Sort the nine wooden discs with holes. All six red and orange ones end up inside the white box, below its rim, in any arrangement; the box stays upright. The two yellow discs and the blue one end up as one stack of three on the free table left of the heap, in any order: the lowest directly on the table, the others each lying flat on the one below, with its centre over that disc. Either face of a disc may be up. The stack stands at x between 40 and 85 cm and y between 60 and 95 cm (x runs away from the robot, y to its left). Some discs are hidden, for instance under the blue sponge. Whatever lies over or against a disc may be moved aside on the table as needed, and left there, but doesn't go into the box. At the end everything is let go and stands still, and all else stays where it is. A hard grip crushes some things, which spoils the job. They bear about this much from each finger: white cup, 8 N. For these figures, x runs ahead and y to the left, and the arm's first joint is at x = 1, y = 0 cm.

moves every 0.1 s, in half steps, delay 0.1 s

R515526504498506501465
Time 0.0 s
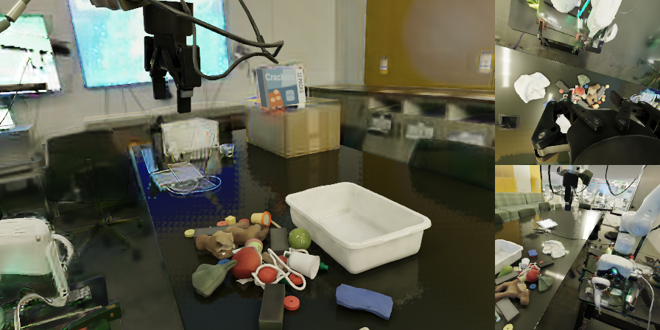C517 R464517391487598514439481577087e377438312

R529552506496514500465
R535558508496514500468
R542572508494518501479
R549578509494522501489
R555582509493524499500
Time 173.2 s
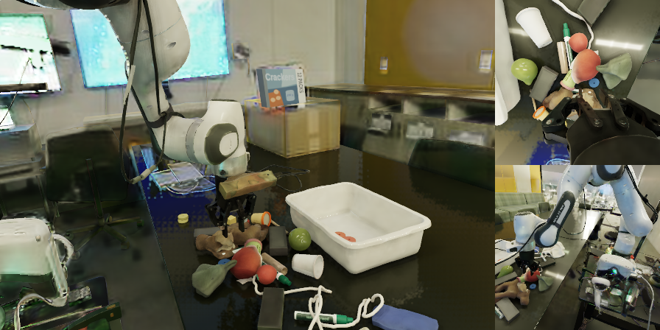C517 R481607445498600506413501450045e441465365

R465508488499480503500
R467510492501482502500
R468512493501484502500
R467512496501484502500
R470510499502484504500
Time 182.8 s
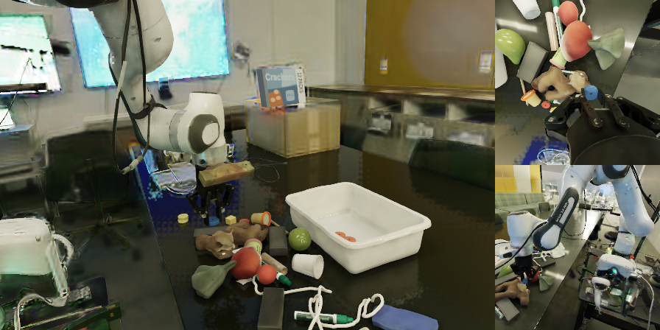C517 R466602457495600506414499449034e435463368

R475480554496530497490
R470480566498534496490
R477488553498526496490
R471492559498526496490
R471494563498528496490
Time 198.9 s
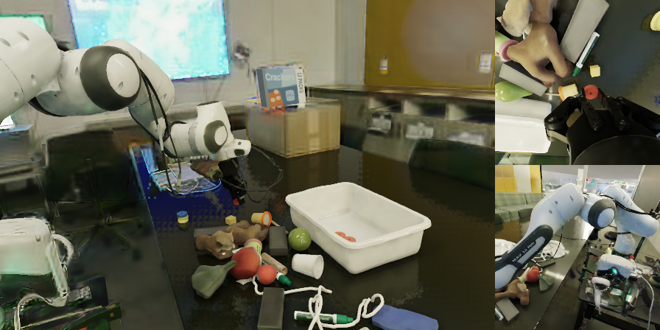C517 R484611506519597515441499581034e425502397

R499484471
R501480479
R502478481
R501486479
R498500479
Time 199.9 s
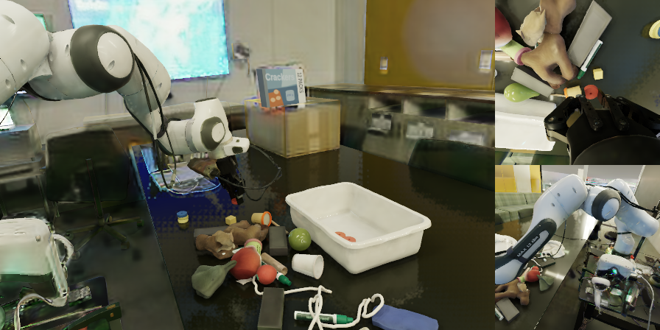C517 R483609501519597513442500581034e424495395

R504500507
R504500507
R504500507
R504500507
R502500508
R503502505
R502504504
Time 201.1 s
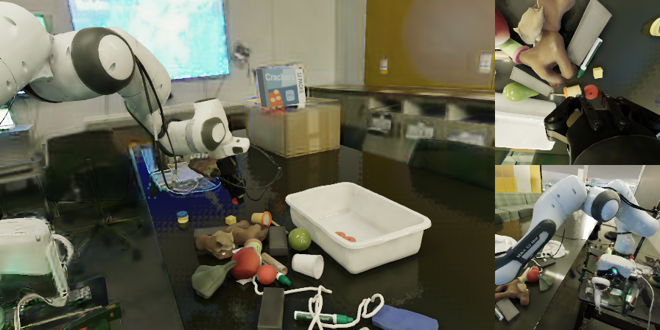C517 R483609502520597514442500581034e424496396

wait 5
R519484480500502500490
R537470462500504500490
R543464457
R552462443502506499490
R557464434502506499490
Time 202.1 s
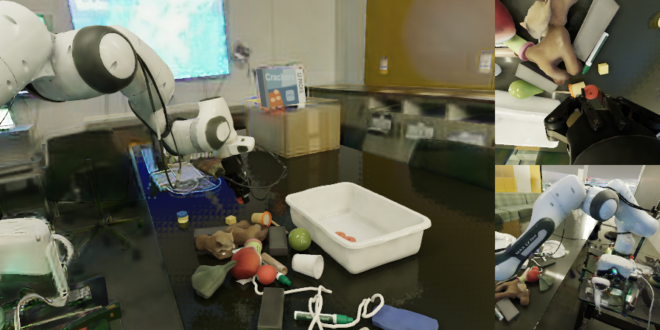C517 R489607499521597514444500583034e426495395

R560466426
R544472439
R544476441503500501490
R546478440504500500490
R553478436504500500490
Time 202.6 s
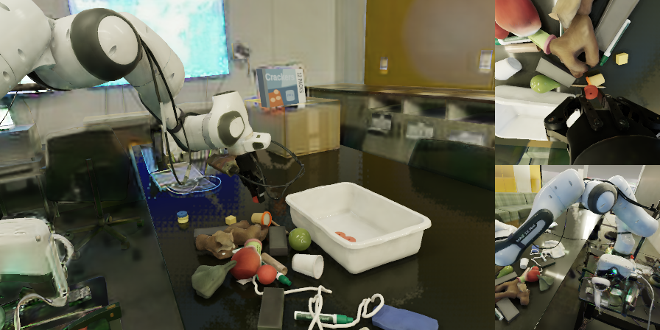C517 R502603490523597512449501586034e430490391

R542480444
R545480442504500500490
R548478443504500500490
R554478438506500499490
R542480449
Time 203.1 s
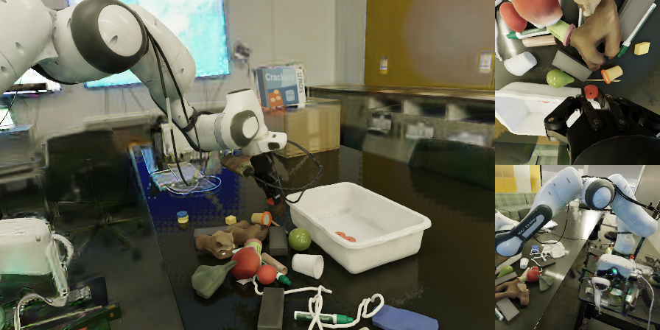C517 R514602480524596512453501588034e434488387

R544480445504500500490
R546480444504502500490
R553478441506502499490
R541480451507500501490
R544482449507500501490
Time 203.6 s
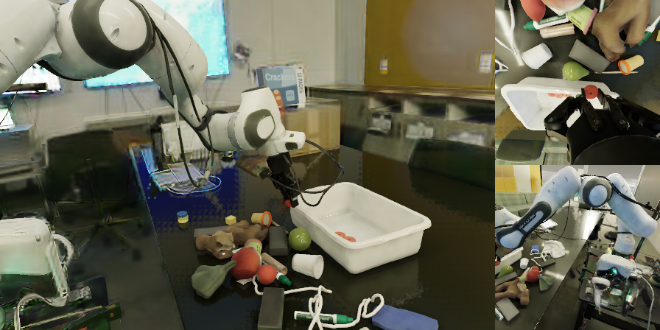C517 R526600471527596512456501590034e439486384

R548482448507500501490
R555482444507500501490
R543484455507500501490
R547488455507500501490
R551494458507500501490
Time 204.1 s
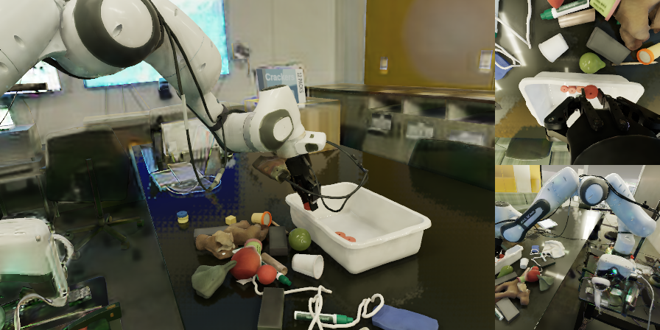C517 R538599461528595511460501591034e443486380

R559498458509500500490
R550498469509500500490
R557514475508500498490
R560532482508498498490
R570546484508498498490
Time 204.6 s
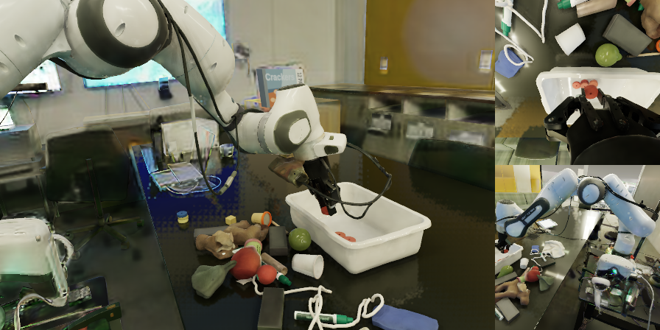C517 R548598452529595511463501593034e448487376

R558542492508498498490
R558554501508498498490
R555562509509498500490
R554568514509496500490
R546564513509496500490
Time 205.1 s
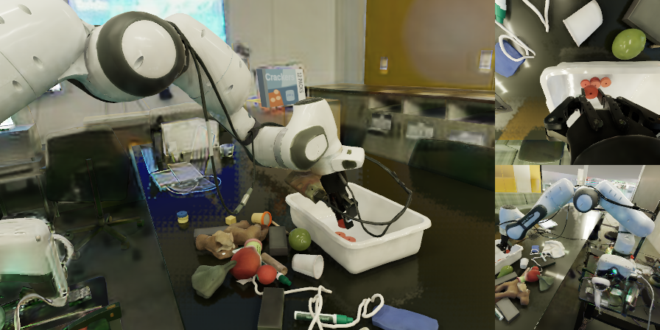C517 R558607447530595511465500594034e453497375

R538558515507496501490
R528548517507496501490
R521538521505494502490
R517532521505494502490
R514526520505494502490
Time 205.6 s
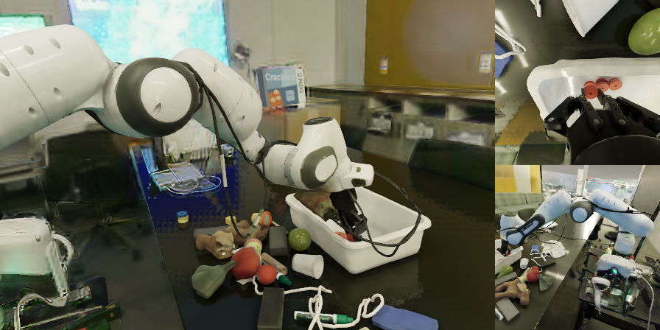C517 R564617447530595512466499594034e457510375

R512522516505494502490
R511520514505494502490
R511520513505496502490
R511520513505496502490
R508514512505496502490
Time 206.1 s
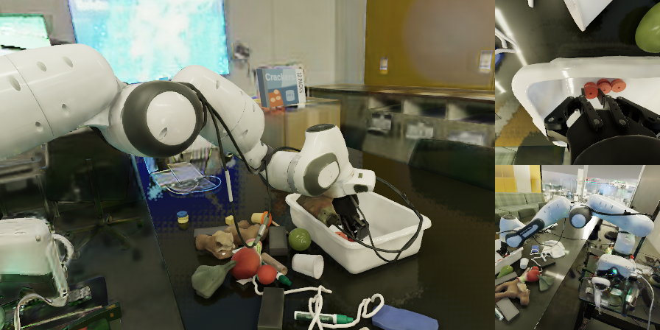C517 R565621449531594512466499594034e457518375

R505510511505496502519
R504504509504496503519
R502500508504496505519
R502500508504496505512
R501500506504496503500
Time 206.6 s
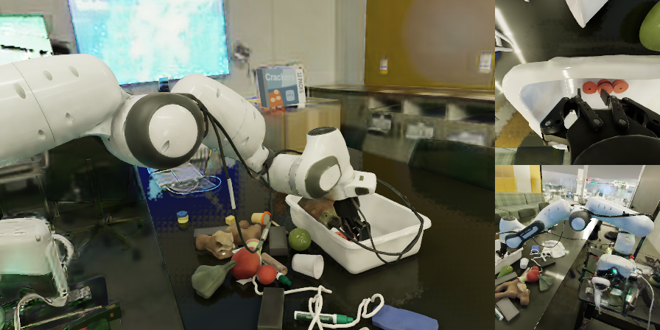C517 R566623449531594512466499594052e457521374

R500502504504496503500
R499502503
hold
hold
hold
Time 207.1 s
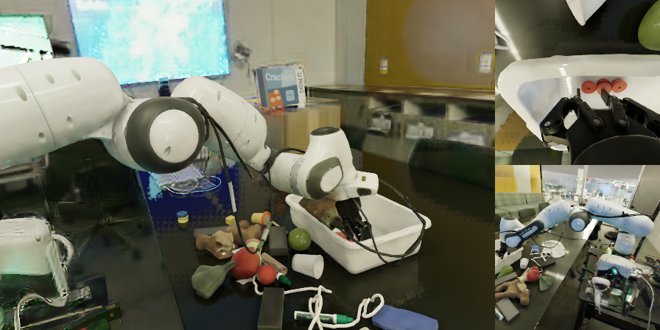C517 R566623450529594515464497593053e458522374

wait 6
R488464495
R477430489
R463388483
R447354474
R435340467
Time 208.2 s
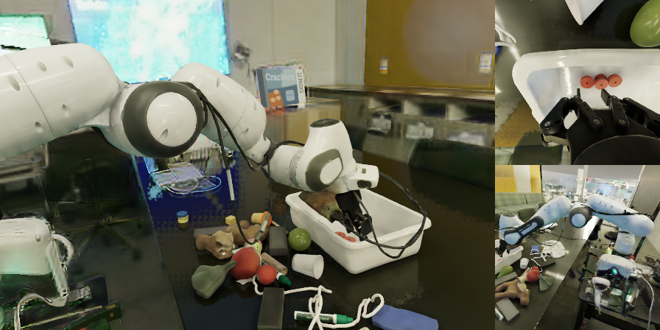C517 R566615450530594515464496593053e457514374

R426340458
R434388456
R446438457
R459480462
R472502469
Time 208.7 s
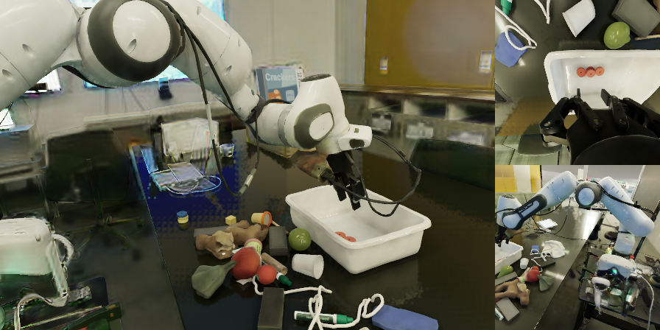C517 R560592449529595516464495593053e452490373

R481504476
R484504481
R484508481
R486512485
R490512489
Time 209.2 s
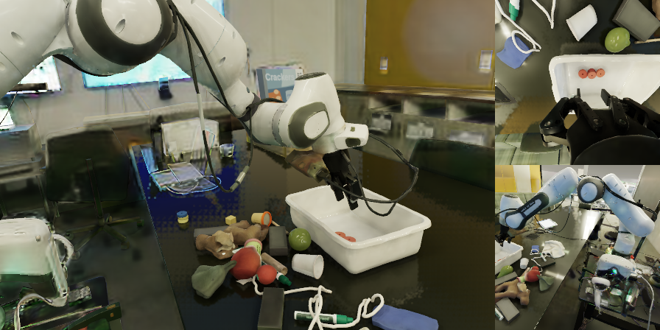C517 R558591446530594515464496593053e451485372

R497510495
R500506500
R504502503
R504500505
R504500505
R504500505
R504500505
R504500505
R506500504
R505500502
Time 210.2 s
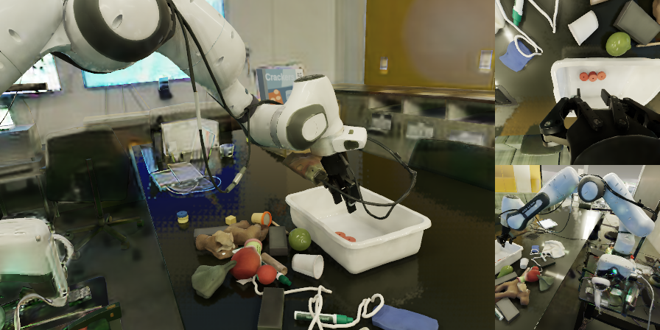C517 R556592445529595515464497593053e450484372

R504502503
R503504501
R503506501
R502506499
R502506499
R502504499
hold
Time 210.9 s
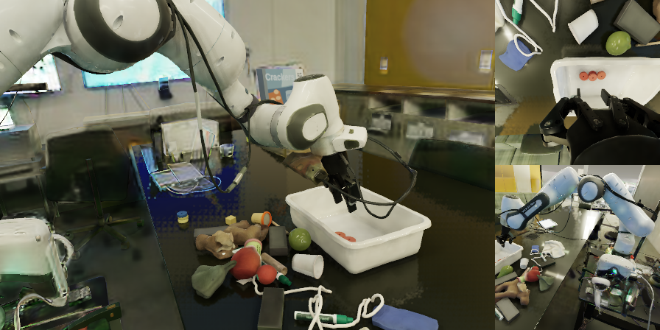C517 R557592445529594515464497593053e450485372

hold
hold
hold
hold
hold
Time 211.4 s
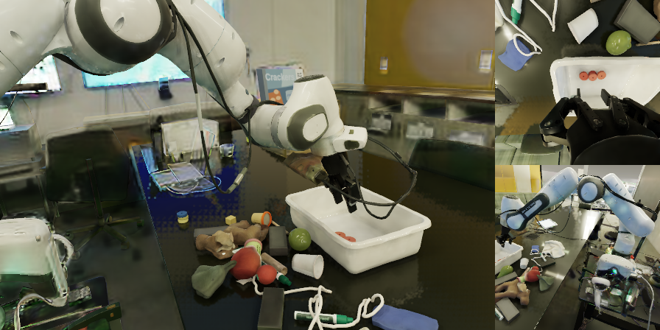C517 R557593445530594515464497593053e450485372

hold
hold
hold
hold
hold
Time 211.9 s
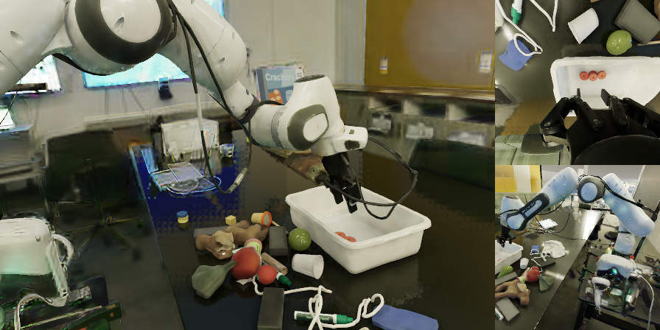C517 R557593445530594515464497593053e451485372

done
